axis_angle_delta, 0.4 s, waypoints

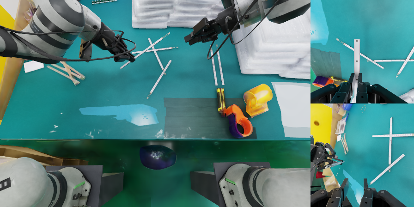R 513 -143 236, 2 79 -61, 28 -59 -76, 32. L 482 89 172, -2 -59 -81, 98 13 -13, 10. Camera 67 -1 704, 37 -1 -93, -2 -100 0

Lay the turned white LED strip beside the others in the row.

right position: -2.4 7.6 4.3; rotation: 0.94 -0.33 0.11 30.0; gripper: 3.2
left position: -3.9 -6.5 7.8; rotation: -0.72 0.53 0.44 35.4; gripper: 0.0
